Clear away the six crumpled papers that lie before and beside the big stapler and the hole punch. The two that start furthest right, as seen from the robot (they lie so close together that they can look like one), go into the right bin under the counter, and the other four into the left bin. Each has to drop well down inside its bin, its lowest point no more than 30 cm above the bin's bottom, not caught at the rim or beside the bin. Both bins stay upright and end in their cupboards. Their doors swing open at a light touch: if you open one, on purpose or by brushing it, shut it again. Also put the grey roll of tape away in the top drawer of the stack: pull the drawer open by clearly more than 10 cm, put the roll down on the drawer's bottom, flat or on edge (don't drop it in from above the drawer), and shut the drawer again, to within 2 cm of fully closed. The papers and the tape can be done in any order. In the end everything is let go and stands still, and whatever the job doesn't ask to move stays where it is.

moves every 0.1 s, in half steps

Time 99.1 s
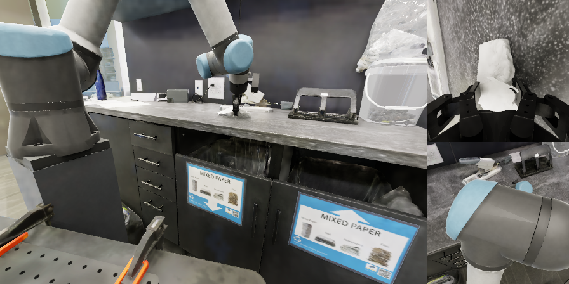C518 R530529452506582557481557420048

R500500500500500500460
R500500500500500500460
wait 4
R498478501
R498454501
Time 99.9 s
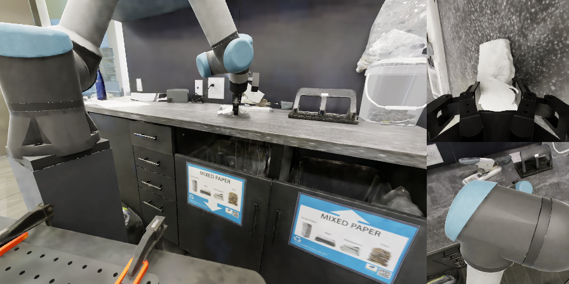C518 R529527452506582557481557420048

R500442500
R500448500
R500470500
R502486499
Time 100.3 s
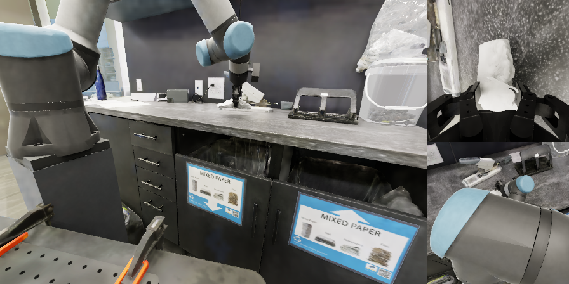C518 R529519452506582557481557420048

R503496501
hold
hold
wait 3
R485500481501490506490
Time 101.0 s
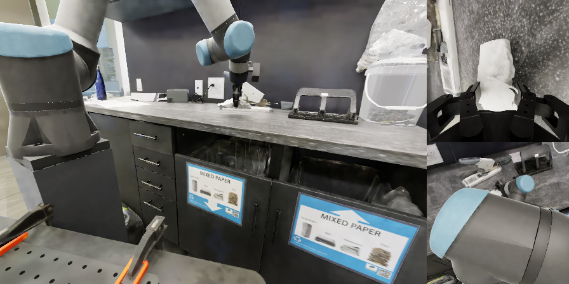C518 R529519452505582557481557420047

R468500464499482512490
R442500430502464523490
R425498411504454529490
R416496395513448534490
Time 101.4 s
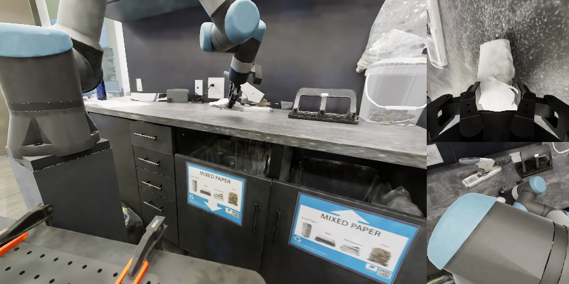C518 R519519439480580557492556418047

R416494395515452533490
R419494392521454532490
R420492391524456533490
R421492387530456537490
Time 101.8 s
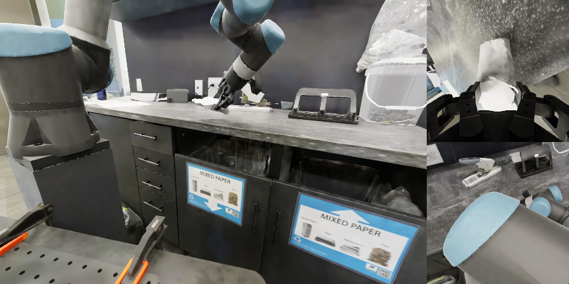C518 R503518419447564556502566425048

R420494380532456538490
R427510382532462538490
R433526385529468535490
R448560409521480528490
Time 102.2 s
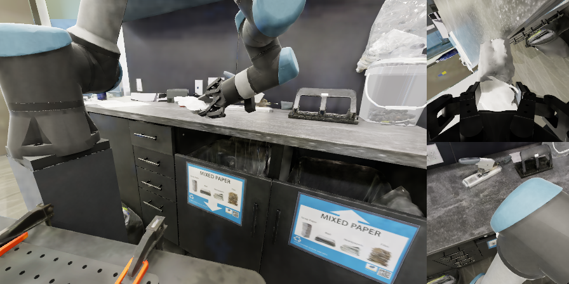C518 R490520398423539550501580440048

R460584430516490517490
R479614468515512509490
R490626492515526504490
R506624528518544505490
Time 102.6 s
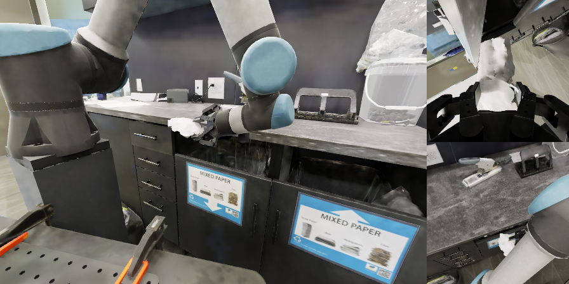C518 R487540393425529560492585448048

R517612547519552507490
R533600569518562510490
R542594578515566513490
R549576581508564518490
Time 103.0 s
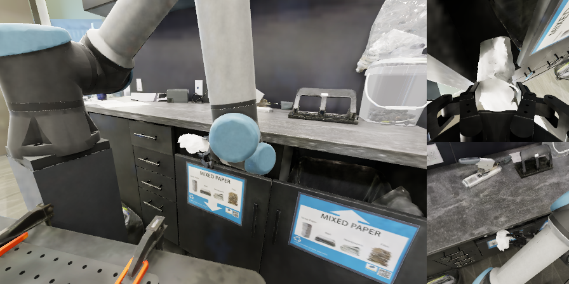C518 R494558405453518586470589465048

R550562578504558524490
R548542568498546529490
R543532562495538533490
R536518552490528537490
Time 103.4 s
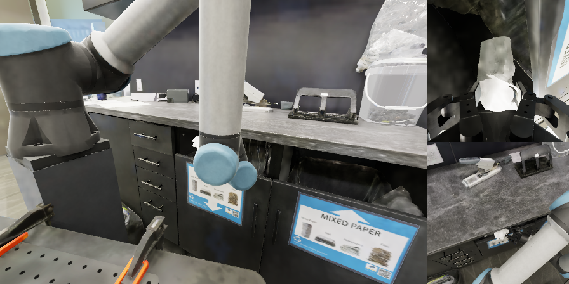C518 R504565417477514596446581475048

R531514545489522538490
R526508539489516538490
R523508536489514538490
R518506529490510535490
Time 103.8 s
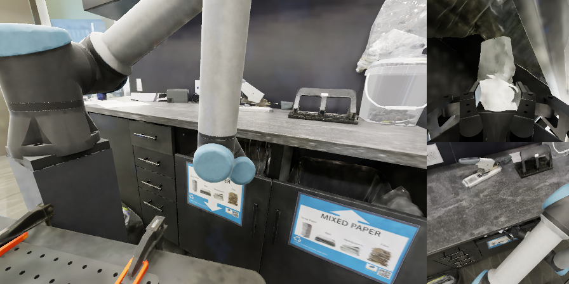C518 R510567423484517597427564477048

R514506527488508532490
R515506524489508529490
R515506524489508529490
R514508522491508528490
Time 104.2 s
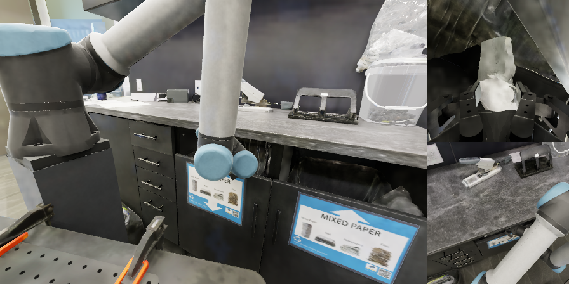C518 R513567428485521597416548477048

R513508520490508526490
R516508521490510526490
R516506521491510528490
R515506519492510526490
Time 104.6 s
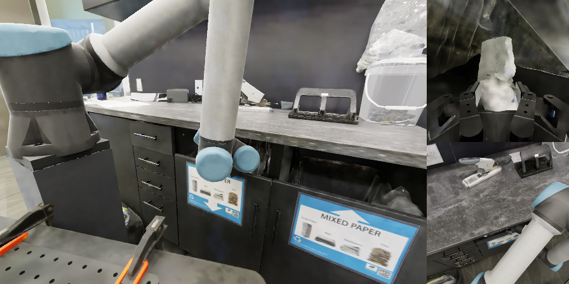C518 R517568431487525596408532479047

R512506517495508524490
R507506510498504514490
R501504506499502507490
R496502502
